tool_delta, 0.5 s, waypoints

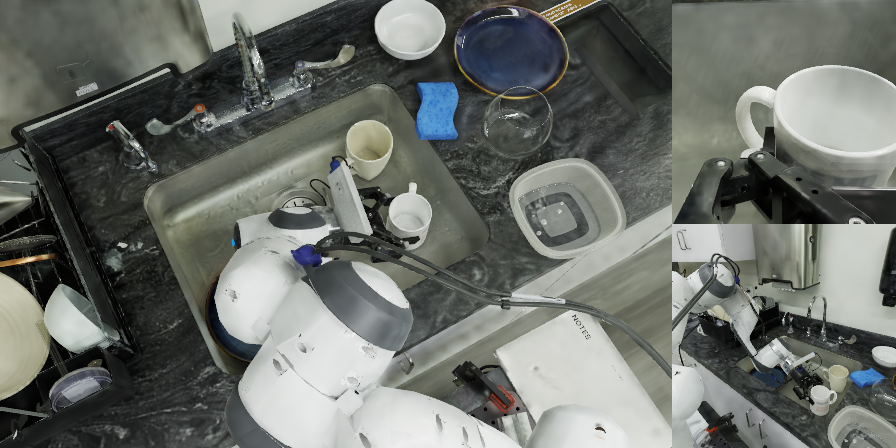R 140 1077 453, 89 37 27, 30 -1 -95, 81. Camera 999, 0 92 38, 100 0 0

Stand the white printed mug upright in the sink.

R488495503498499502507
